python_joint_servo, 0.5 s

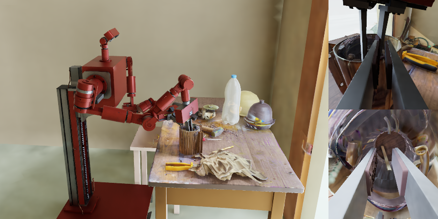R joints 165 -102 -98 -57 10 124 49, 489 -148 113, 13 9 -99, -47 -87 -14, 18. L joints -95 -107 156 -97 31 35 -26, 438 -124 153, 64 -76 -13, -77 -64 0, 5. Camera 529 -1772 832, -10 93 -34, 99 11 0
right.servo_j([2.885, -1.785, -1.715, -0.992, 0.169, 2.161, 0.850])
right.gripper.move(0.018)
left.servo_j([-1.654, -1.864, 2.729, -1.693, 0.539, 0.614, -0.447])
left.gripper.move(0.005)

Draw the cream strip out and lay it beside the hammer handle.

right.servo_j([2.849, -1.781, -1.712, -0.908, 0.176, 2.086, 0.830])
